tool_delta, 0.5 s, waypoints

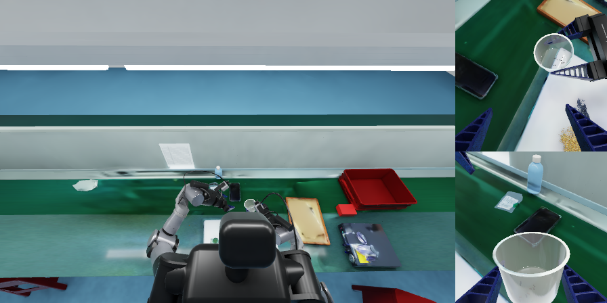R 151 1086 467, -53 44 73, 78 -10 62, 65. L 20 1025 469, 71 68 20, 48 -25 -84, 90. Camera 1230, 1 76 64, 100 -1 0

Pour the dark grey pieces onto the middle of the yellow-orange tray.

R452607430484475493498 L500502500500500500501
